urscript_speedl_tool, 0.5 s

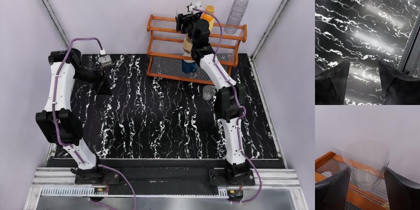R 109 598 837, -29 -20 94, 96 0 29, 58. L -227 709 500, 75 65 16, 38 -22 -90, 51. Camera 967, -2 86 50, 100 2 0

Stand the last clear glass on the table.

speedl(in_tool([0.012, -0.028, -0.128, 0.05, -0.03, 0.02]), a=5) # right
rq_move(172) # right
speedl(in_tool([0.000, 0.000, 0.000, 0.00, 0.00, 0.00]), a=5) # left
rq_move(118) # left
